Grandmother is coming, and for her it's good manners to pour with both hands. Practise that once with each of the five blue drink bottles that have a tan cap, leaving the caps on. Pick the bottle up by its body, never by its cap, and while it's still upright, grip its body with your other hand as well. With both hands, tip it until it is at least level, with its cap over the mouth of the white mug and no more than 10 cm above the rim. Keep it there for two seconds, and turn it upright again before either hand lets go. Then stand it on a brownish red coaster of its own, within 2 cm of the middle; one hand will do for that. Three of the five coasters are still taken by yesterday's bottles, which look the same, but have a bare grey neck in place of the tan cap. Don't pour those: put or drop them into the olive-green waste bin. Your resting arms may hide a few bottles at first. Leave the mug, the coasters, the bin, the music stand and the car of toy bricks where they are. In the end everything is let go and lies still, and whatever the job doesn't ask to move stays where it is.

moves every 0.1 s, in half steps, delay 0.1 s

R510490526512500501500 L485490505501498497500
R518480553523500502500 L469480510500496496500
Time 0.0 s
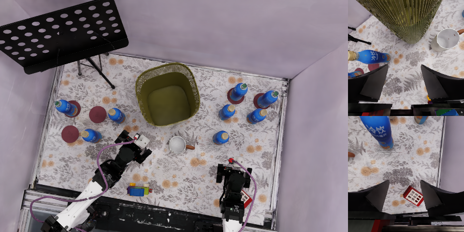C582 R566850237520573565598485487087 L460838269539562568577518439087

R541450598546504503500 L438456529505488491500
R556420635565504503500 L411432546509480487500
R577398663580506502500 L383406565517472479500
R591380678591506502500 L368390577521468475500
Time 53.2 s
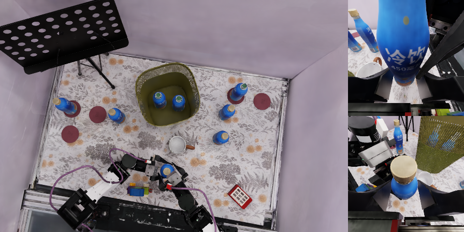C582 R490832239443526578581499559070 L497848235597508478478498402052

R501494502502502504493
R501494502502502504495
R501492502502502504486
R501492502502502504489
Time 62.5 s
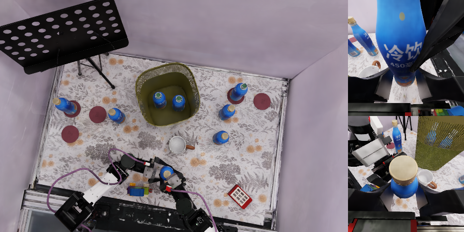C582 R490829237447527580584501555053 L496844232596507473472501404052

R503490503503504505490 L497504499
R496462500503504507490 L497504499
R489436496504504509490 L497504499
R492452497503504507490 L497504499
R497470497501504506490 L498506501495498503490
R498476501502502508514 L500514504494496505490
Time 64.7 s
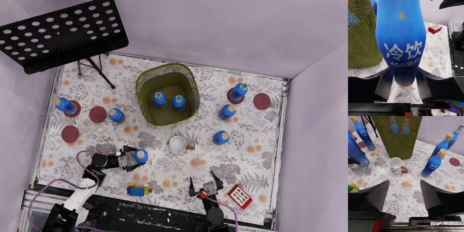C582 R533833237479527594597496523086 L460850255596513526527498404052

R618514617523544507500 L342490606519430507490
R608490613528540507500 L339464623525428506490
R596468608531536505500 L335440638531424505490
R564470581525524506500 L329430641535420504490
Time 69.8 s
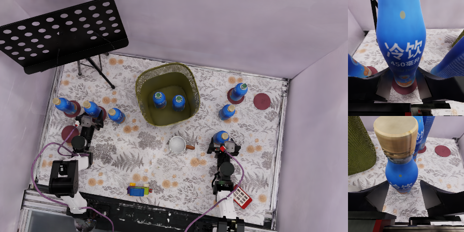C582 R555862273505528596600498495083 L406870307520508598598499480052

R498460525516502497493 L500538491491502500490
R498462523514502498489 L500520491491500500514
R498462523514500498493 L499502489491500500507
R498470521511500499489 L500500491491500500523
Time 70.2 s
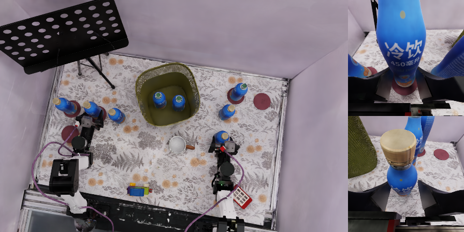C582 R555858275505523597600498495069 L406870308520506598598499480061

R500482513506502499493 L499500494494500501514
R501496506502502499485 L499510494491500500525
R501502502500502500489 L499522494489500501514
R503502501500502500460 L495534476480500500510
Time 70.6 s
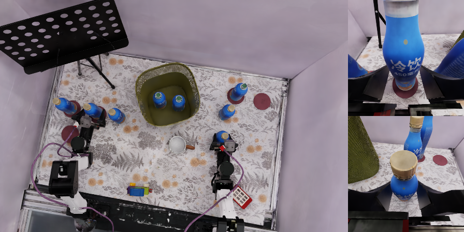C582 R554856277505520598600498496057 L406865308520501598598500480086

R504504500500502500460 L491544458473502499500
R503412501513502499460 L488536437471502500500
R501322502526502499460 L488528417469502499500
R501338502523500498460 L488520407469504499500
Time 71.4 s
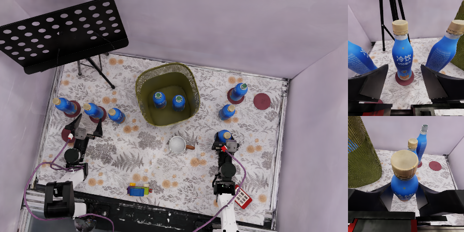C582 R555844277506519598600498495053 L407851292527499596596502473087

R499442507520498500490 L602566354461566502500
R499438507522498499490 L618558364464574503500
R499436507522498499490 L625550374469578504500
R477464484511490499490 L630536389473580504500
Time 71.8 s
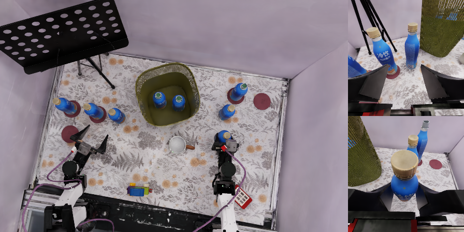C582 R555845277506520598600497495053 L420845277554498584584507446087

R456492461498480501490 L629532398474582505500
R427488428490470502490 L629546398470582507500
R401496400479460503490 L628550401468582508500
R381476385481456502490 L627550399467580509500
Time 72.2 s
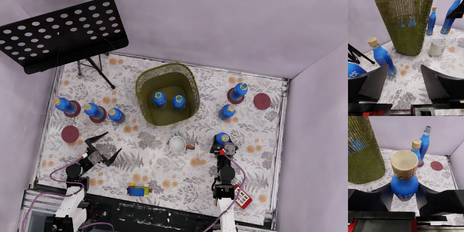C582 R548840270498520598600498503053 L440841265583498556556511418087

R372456381485456500490 L624552396467580511500
R359464387489456501490 L619550396467578511500
R352482394489456501490 L616548398468578512500
R337498419492456502490 L610546400469576514500
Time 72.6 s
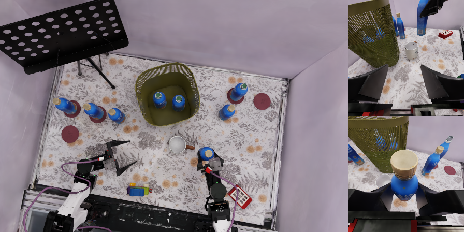C582 R526827254473518595596498528053 L461839252598500519519513403087

R330504438495458503490 L604544406470572516500
R341506448498462505490 L587544416470562516500
R353502453499466507490 L570548428469552519500
R399498467501478506490 L538554445469532519500
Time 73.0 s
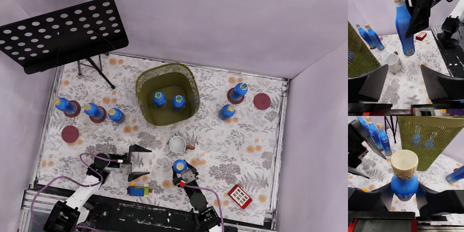C582 R501831243451523584586497551053 L476837243599501488488515402087

R434492477501486506490 L515558460470518521500
R472480496503496507490 L497558470470508521500
R490474507504502509490 L492558477470504521500
R493474510504504509490 L493556479469502519500
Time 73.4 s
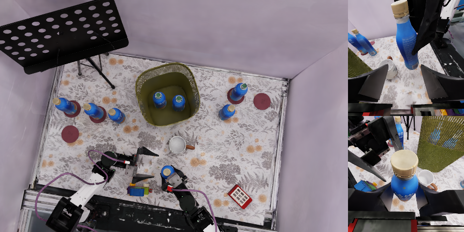C582 R491834238442526578580497560053 L481838240598502479479514403087

R493474510504504509490 L493554479469502519500
R493474510504504509490 L493554479469502519500
R491474509504504509490 L492554482471502518500
R491474509504502509490 L490552483471502518500
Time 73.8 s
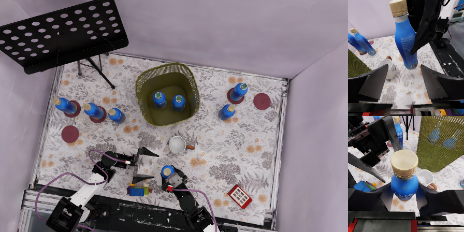C582 R491834238443526578580498559053 L481838239598502478478513403087

R492476506506502508490 L491544485474502516500
R495484504504500505490 L491534486480500514500
R498494501 L493522490486500509500
L495514494492500506500
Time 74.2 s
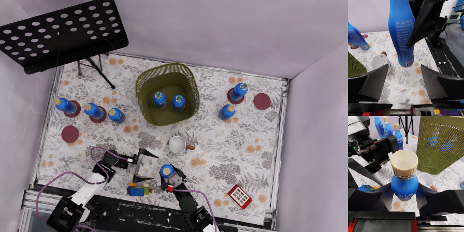C582 R490830239443522579581499558053 L480843238597506477477503403087

L499504498
hold
L501492502
L502490504
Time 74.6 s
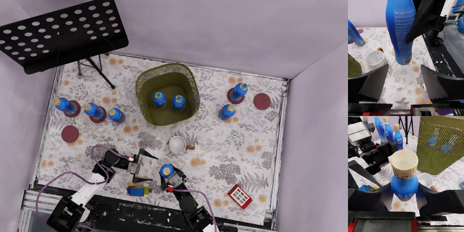C582 R490830239443521579581499558053 L479846237597508477477497403087

L502490504505500496500
L502490504505500496500
L502490504505500496500
L502492504
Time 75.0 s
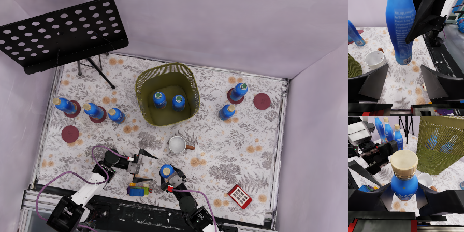C582 R490830239443521579581499558053 L479845237597507477477498403087

L501494502
L501496502
hold
hold
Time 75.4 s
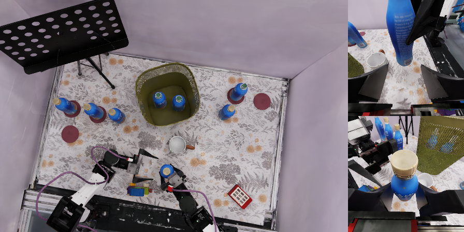C582 R490830239443521579581499558053 L480844237597506477477501403087

hold
hold
hold
L510506498
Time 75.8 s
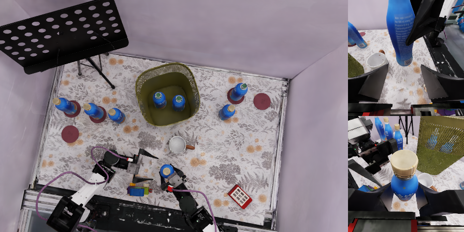C582 R490830239443521579581499558053 L480844237597506477477500403087

L522508496
L551514492
L577516491
L586510495
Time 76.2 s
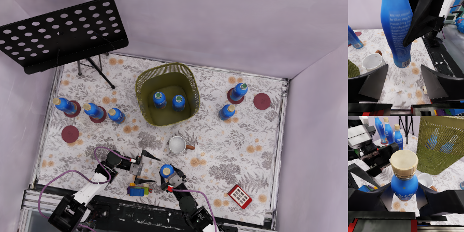C582 R490830239443521579581499558053 L485847233596507473473497404087

L581498504505492496500
L563490513506488495500
L552488513506490495500
L534488515505490496494
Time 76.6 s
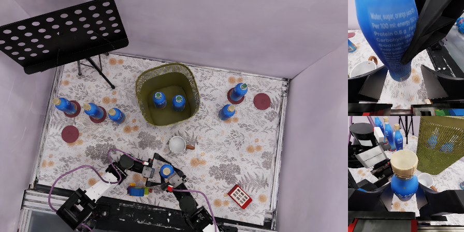C582 R490830239443521579581499558053 L495849231596507473473498404087

L519488518505492496494
L510490517505492496489
L509490514505494496493
L509492514504494498489
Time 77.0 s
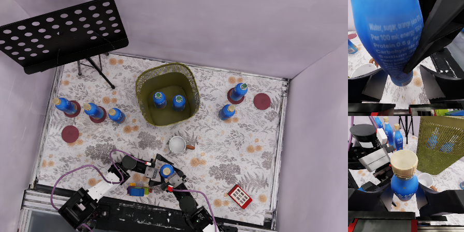C582 R490830239443522579581499558053 L497848232596507474474499403076

L508492512504494498493
L508494512502496499489
L506496508502496499493
L503498503502498499485
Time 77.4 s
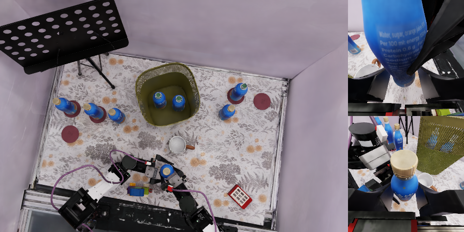C582 R490830239443522579581499558053 L497847234597506477477500403063

L502500499500500500489
L501498497500500500460
L501498497500500500460
R499506498485496505490 L498496492487502506460
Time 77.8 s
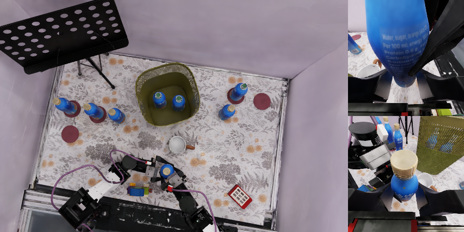C582 R490831239443522579581499558053 L498848234597506477477500403053

R496512495469492510490 L495494485475504512460
R496518495446490521490 L489496472452504524460
R491522491428486529490 L481498465432504534460
R490524489413486540490 L474494457416502541490
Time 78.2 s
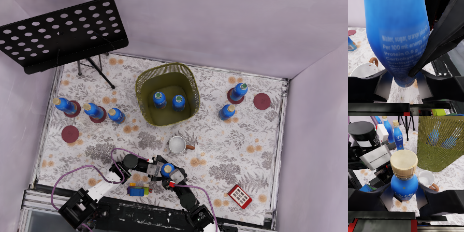C582 R491831240442530575581513558053 L498848232597510476478484404053

R492524488404486544490 L469492453406502545490
R493522490401490548490 L467490453401504548490
R496520491399492549490 L468490455397504548490
R498518490399494549490 L471482456397504548490
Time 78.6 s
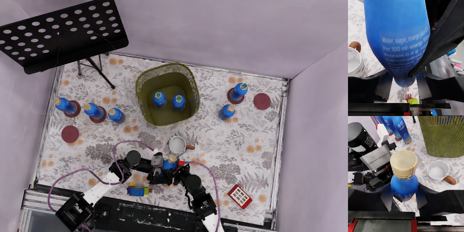C582 R492834242434544560575545549053 L496847229595517473486448416052

R498516492399496549490 L471476456394504547490
R501512493398498547490 L473466462393504545490
R504512494398500547490 L475460465392504543490
R506516495396500546490 L479456470392506543490
